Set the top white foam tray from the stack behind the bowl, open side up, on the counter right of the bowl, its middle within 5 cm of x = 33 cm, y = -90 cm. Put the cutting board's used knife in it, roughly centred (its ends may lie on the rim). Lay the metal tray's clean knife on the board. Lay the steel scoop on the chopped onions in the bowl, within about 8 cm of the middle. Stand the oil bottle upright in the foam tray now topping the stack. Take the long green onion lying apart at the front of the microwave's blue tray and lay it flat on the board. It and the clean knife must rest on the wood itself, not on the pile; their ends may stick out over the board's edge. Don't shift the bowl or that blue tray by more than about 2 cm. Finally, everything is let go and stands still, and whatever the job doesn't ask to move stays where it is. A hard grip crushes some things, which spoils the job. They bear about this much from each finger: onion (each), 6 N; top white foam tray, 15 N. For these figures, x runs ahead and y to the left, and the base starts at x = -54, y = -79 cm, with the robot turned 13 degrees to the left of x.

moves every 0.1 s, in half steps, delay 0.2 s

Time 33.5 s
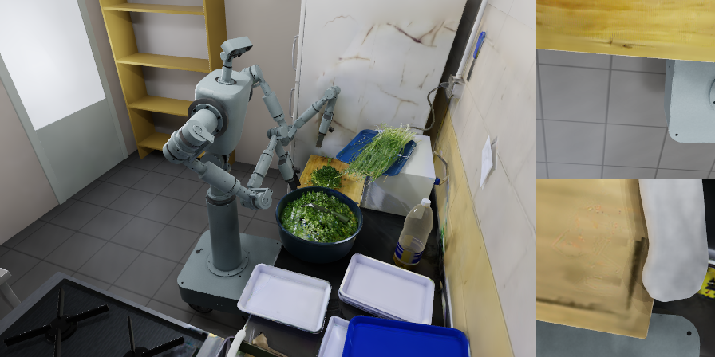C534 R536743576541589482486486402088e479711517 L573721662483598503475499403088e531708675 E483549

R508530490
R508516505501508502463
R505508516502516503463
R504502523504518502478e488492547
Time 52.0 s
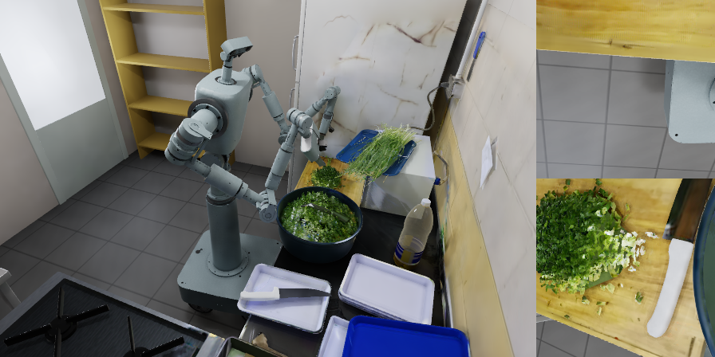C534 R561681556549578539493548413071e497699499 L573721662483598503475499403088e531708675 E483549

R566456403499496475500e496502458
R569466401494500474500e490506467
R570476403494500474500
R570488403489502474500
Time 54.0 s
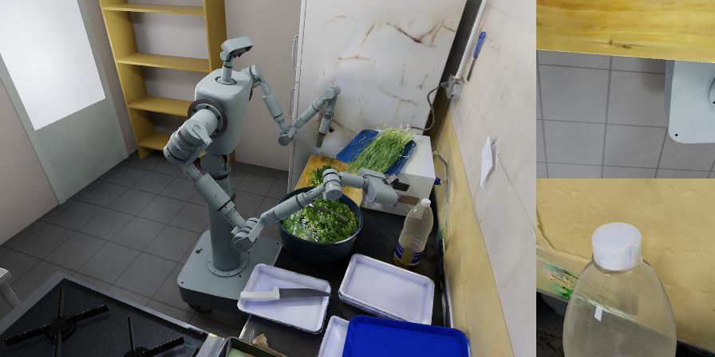C534 R625672475595530507508500400071e484706468 L573721662483598503475499403088e531708675 E483549

hold
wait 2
R516510504
R532518507
R550528510503502501500
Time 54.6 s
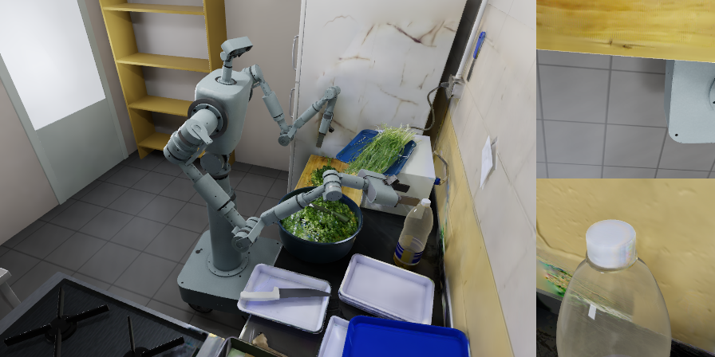C534 R626673474595530507507499400071e485706470 L573721662483598503475499403088e531708675 E483549

R564534511
R558532512
R547522509
R536512506e522486526
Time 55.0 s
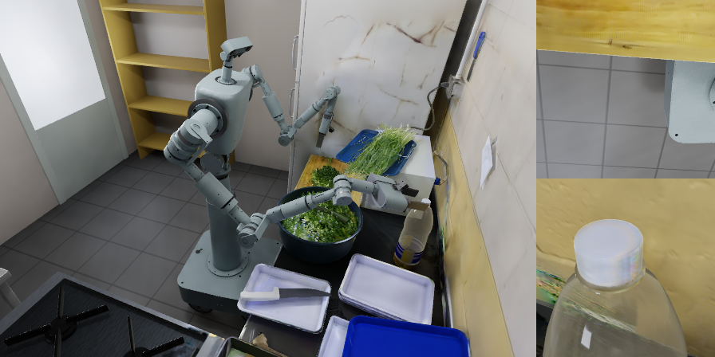C534 R635678475595531506506501400071e488704473 L573721662483598503475499403088e531708675 E483549

R528508504e518488527
R514504504501500502460
R503502501500500500460
R500498500500500500460
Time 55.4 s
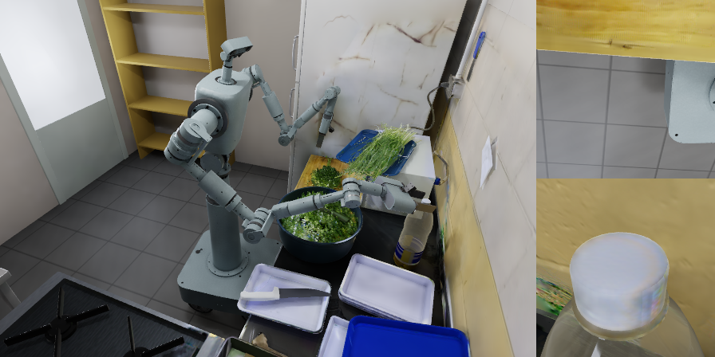C534 R643682477595531506506500400062e492701477 L573721662483598503475499403088e531708675 E483549

R500500500500500500465
R500500500500500500471
R500500500500500500471
R500498500500500500471
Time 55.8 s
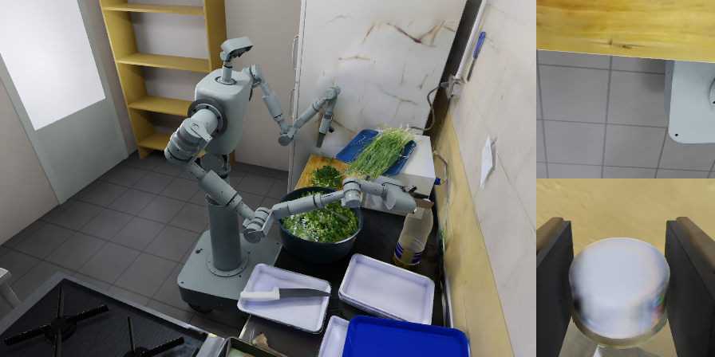C534 R644682477595531506506500400030e493701477 L573721662483598503475499403088e531708675 E483549

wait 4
R500482500
R500464500
R496436493
R491414489
R478410471e522476498
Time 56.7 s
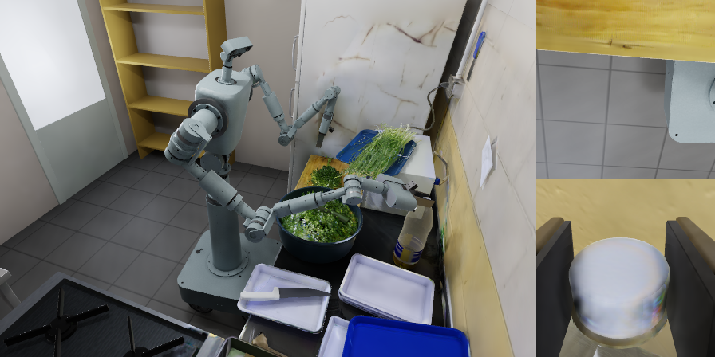C534 R643678477594533506507500400030e494699477 L573721662483598503475499403088e531708675 E483549

R466416458499504498490e515482494
R450446439501506497490
R437474426499506498490
R431496415500506500490
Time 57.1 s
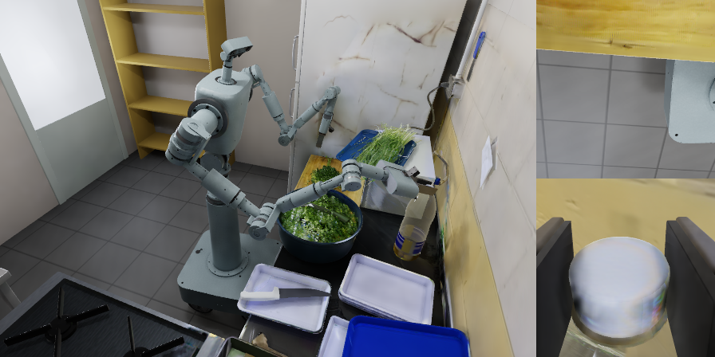C534 R638661471595532505506501400030e498695475 L573721662483598503475499403088e531708675 E483549

R431502415500506500490
R431506415500506500490
R430508416500506500490e457524470
R432516419499506498490e453526475
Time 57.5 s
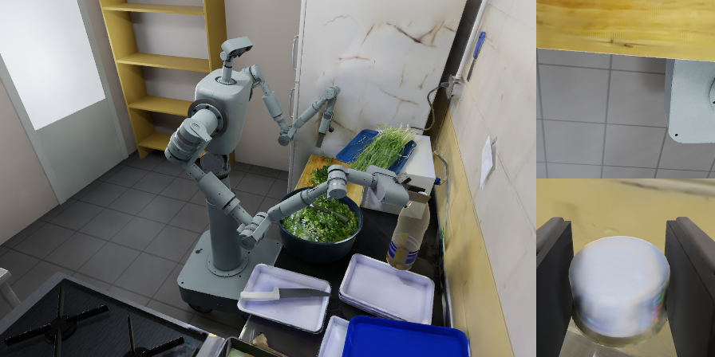C534 R624660455595532502502501400030e491699467 L573721663483598503475499403088e531708675 E483549

R438522425499506498490
R454538446
R471546466
R486546485
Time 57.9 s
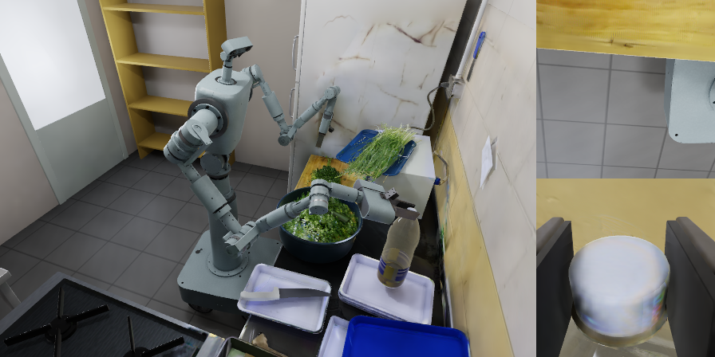C534 R612663441595531498498500400030e482704461 L573721663483598503475499403088e531708675 E483549

R494538494
R499530498
R500522500
R500510500
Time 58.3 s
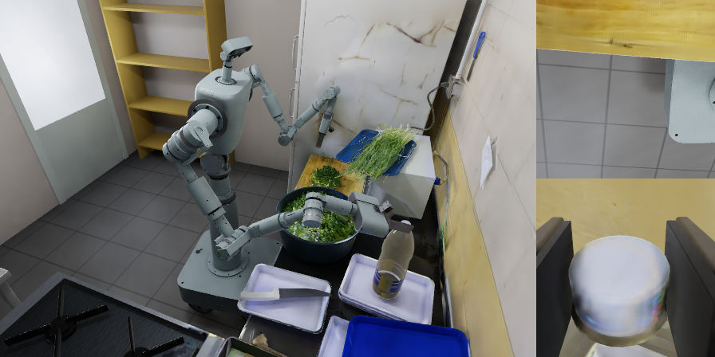C534 R608672436595531497497500400030e475709461 L573721662483598503475499403088e531708675 E483549

hold
hold
hold
R500500500500500500531
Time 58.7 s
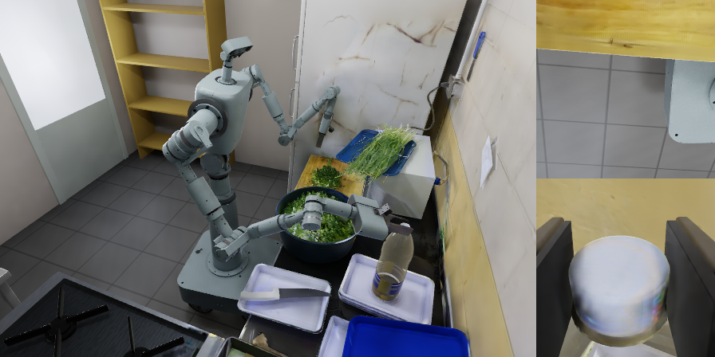C534 R608674435595531497497500400030e474709461 L573721662483598503475499403088e531708675 E483549

R500500500500502500531
R500500500500502500523
hold
hold
hold
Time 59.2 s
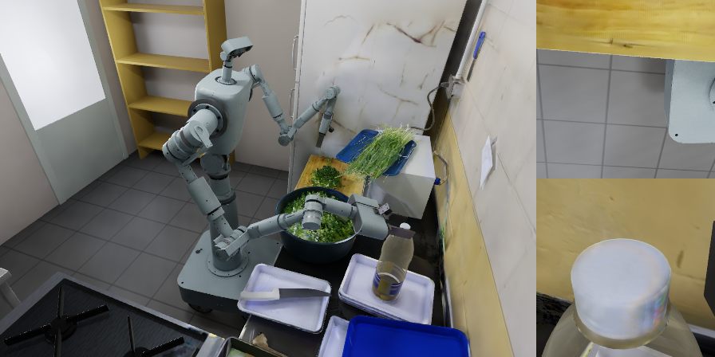C534 R608674435595531497497500400060e473710461 L573721662483598503475499403088e531708675 E483549

hold
R482496501
R466490501
R440484501
R418478499
R416480499
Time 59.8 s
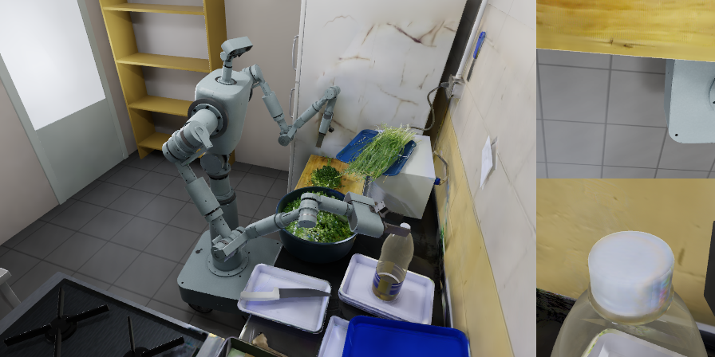C534 R603672437595531497497500400060e471711461 L573721663483598503475499403088e531708675 E483549

R423484499
R439488499
R451492499
R465496500
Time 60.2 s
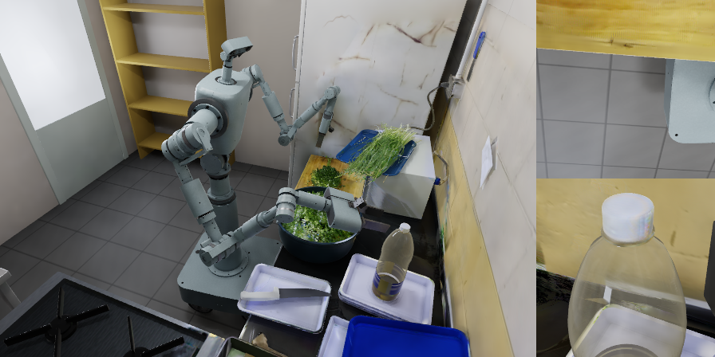C534 R588668437595531497497500400060e463713458 L573721663483598503475499403088e531708675 E483549

R474498499
R486498499
R495500499
hold
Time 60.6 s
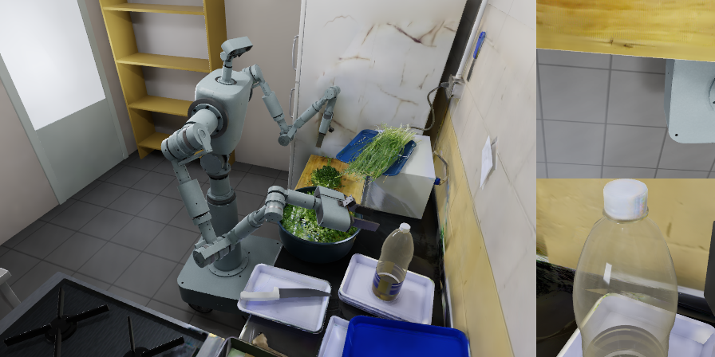C534 R580667437595531497497500400060e458715457 L573721662483598503475499403088e531708675 E483549

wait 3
L510488494501496497500
L522476487501492495500
L541456476502484492500
L556440465501478490500
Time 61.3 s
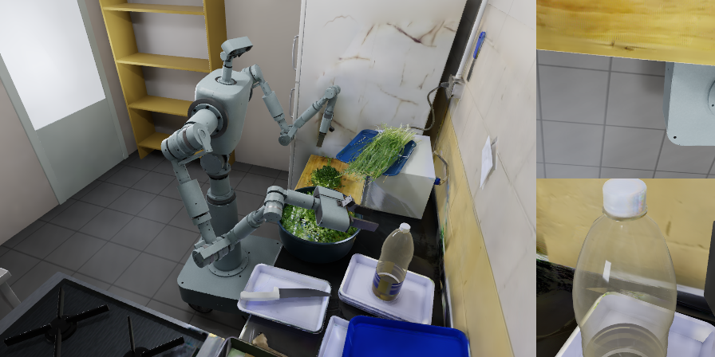C534 R580667437595531497497500400060e458715457 L574719662484599503477499403088e533707674 E483549

L569426455499472487500
L576420451499470482500
L578420447498468480460
L577422445496468481460
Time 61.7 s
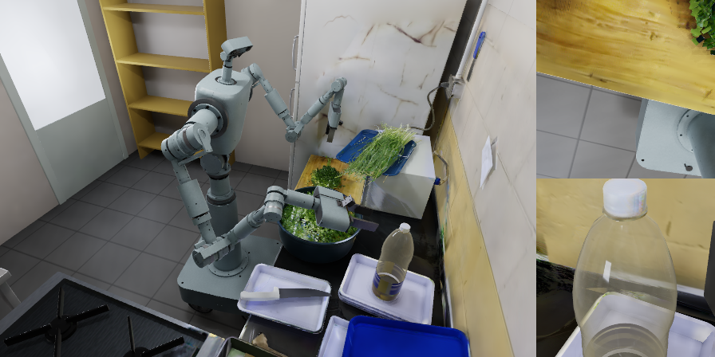C534 R580667437595531497497500400060e458715457 L584709656490599502493502400088e541699667 E483549

L577426445493468483460
L578430443493466483465
L578438440490464483477
L580442439487464482492e526448480
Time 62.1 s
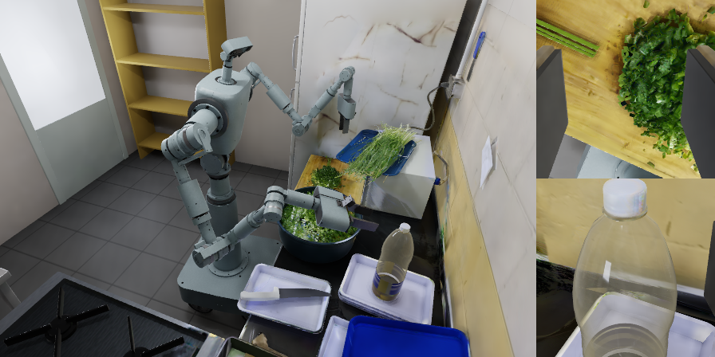C534 R580667437595531497497500400060e458715457 L603692643505600498521497402034e551685657 E483549

L570456445486470485500e521458492
L559468451487474487500
L546480464489480493500
L534486471490486494500
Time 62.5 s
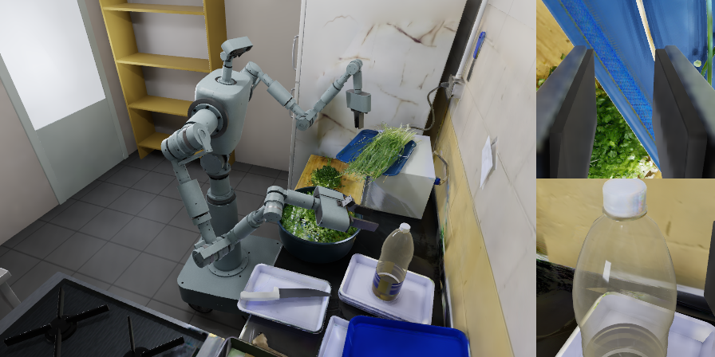C534 R580667437595531497497500400060e458715457 L619681631519598492543484411020e555675651 E483549

L526492480492488495500e508492514
L519496484496492498500e510496522
L510498497
hold
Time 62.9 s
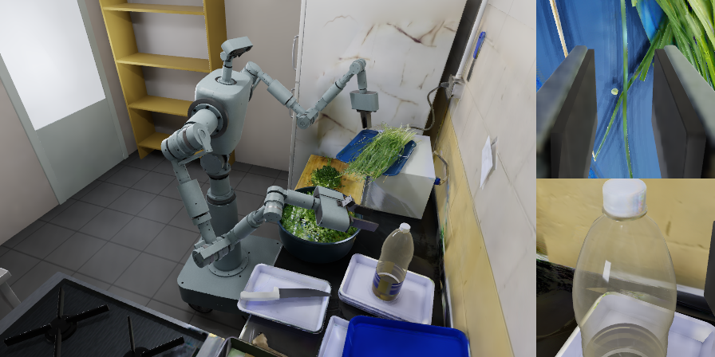C534 R580667437595531497497500400060e458715457 L626679624524596487551476418019e556672650 E483549

hold
hold
L504512495500500504500
L507524491502500511500
L506540487502502515500
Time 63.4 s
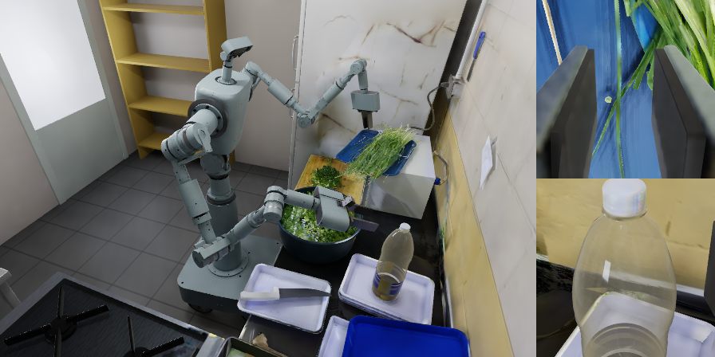C534 R580667437595531497497500400060e458715457 L627679624524596488552476418019e557671651 E483549

L508552486503502517500e509490516
L504554491504500514494e509500523
L503548498504500507494
L502540499
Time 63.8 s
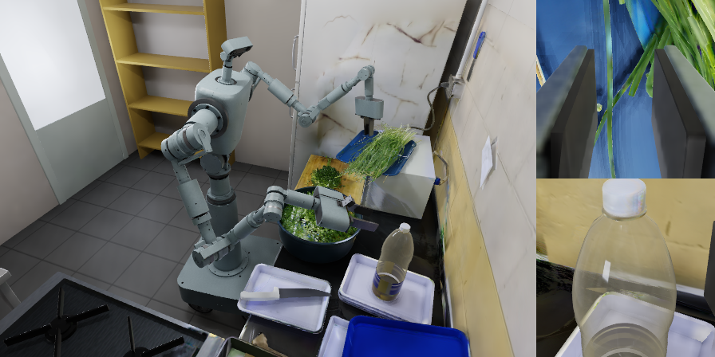C534 R580667437595531497497500400060e458715457 L628687621514598488553483417019e558670652 E483549

L500532500
L500524500
L498520501e501508518
L498510501e505502516
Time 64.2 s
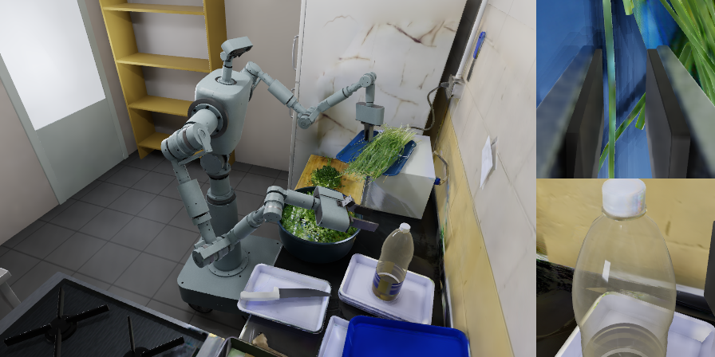C534 R580667437595531497497500400060e458715457 L629695621511599490554485417014e557672654 E483549

L501504502
hold
hold
hold
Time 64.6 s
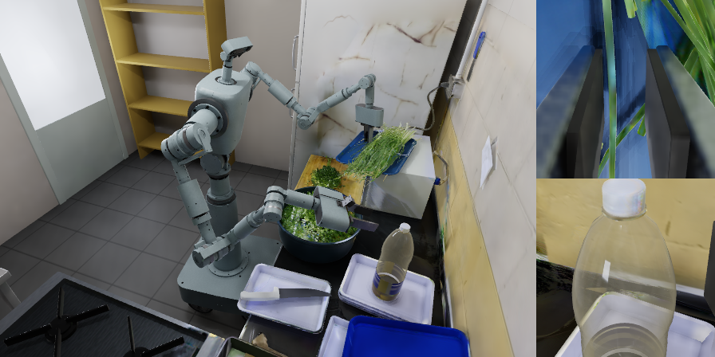C534 R580667437595531497497500400060e458715457 L629697621511599490554485417014e557673656 E483549

L500500500501500502492
L500500500499500503492
hold
hold
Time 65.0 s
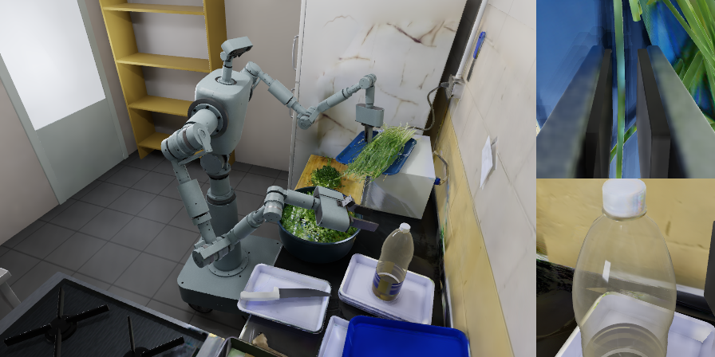C534 R580667437595531497497500400060e458715457 L629697621511599490554486417006e558673656 E483549

hold
hold
L495484503
L490466506
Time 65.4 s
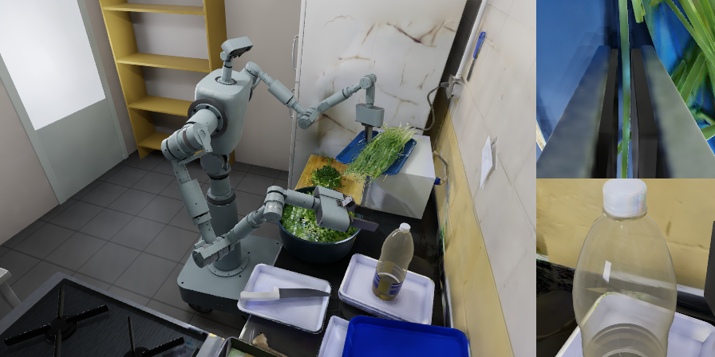C534 R580667437595531497497500400060e458715457 L629697621511599490554486417004e558673656 E483549

L484460509
L480460514501500502500
L480472514
L484480509e505498516
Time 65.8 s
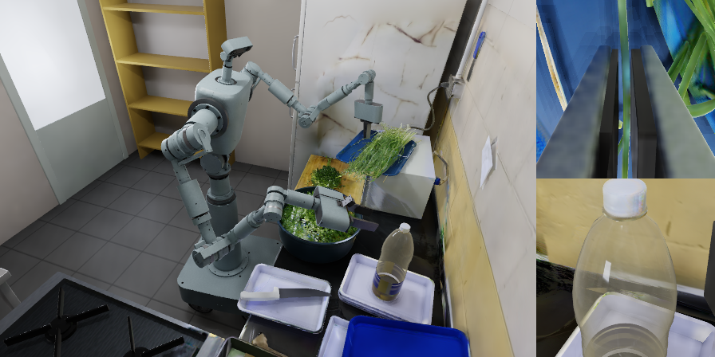C534 R580667437595531497497500400060e458715457 L626692623510599490554487417004e558671656 E483549

L491490505e504500514
L499496503
hold
hold
